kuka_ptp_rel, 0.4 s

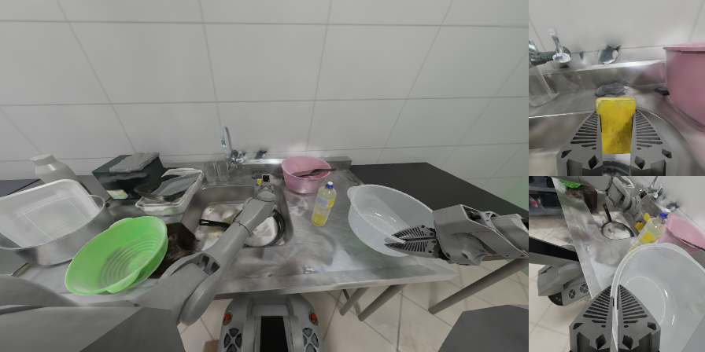R joints -156 -48 78 -135 26 -12 59, 158 -363 289, 42 42 -81, 89 -38 26, 8. L joints 50 -2 30 -78 -18 29 34, 614 34 173, 91 4 -42, 0 -100 -8, 73. Base. Camera -110 25 718, 84 0 -55, 0 -100 -1

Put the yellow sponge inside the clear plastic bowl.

R: PTP_REL {A1 -0.14, A2 1.41, A3 -0.24, A4 -1.19, A5 0.00, A6 0.27, A7 -0.36}
R: GRIP(0.0)
L: PTP_REL {A1 0.77, A2 1.56, A3 -0.65, A4 -4.49, A5 -1.25, A6 4.13, A7 -0.67}
L: GRIP(71.4)
